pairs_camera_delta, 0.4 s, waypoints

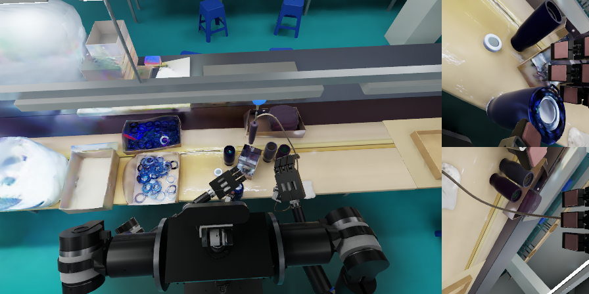R 337 136 1193, -54 -34 77, 53 -85 -1, 76, tips -28 90 163, -11 169 193, -15 193 169, -13 212 140. L 81 239 1353, 83 45 33, -22 82 -53, 60, tips -27 -96 159, -10 -172 181, -30 -179 146, -29 -197 117. Camera 1467, -1 -51 -86

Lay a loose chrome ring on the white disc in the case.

R: position x=+0 y=+0 z=+0 grip=-1 thumb thumb_x=+0 thumb_y=+0 thumb_z=-1 index index_x=+0 index_y=+0 index_z=+0 middle middle_x=+0 middle_y=+0 middle_z=+0 ring ring_x=+0 ring_y=+0 ring_z=+0 | L: position x=+0 y=+0 z=+0 rotation rx=+0.0 ry=-0.1 rz=+0.1 grip=+27 thumb thumb_x=+0 thumb_y=+0 thumb_z=+0 index index_x=+11 index_y=-17 index_z=+13 middle middle_x=+26 middle_y=-32 middle_z=+22 ring ring_x=+25 ring_y=-32 ring_z=+20
